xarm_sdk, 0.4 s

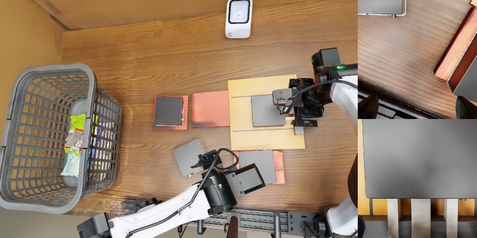R 352 -181 52, -2 31 -95, 100 3 -2, 99. L 107 36 100, 5 2 -100, 45 -89 0, 68. Camera 145 -11 858, 21 24 -95, 4 -97 -24
right.set_servo_cartesian([352.0, -181.2, 52.2, -179.1, -18.0, 91.3])
right.set_gripper_position(825)
left.set_servo_cartesian([106.9, 36.4, 100.4, -179.9, -3.0, 27.0])
left.set_gripper_position(563)

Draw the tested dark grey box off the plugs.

right.set_servo_cartesian([353.0, -177.5, 40.6, -179.8, -18.5, 92.0])
right.set_gripper_position(829)
left.set_servo_cartesian([107.0, 36.3, 100.7, -180.0, -3.0, 27.0])
left.set_gripper_position(567)
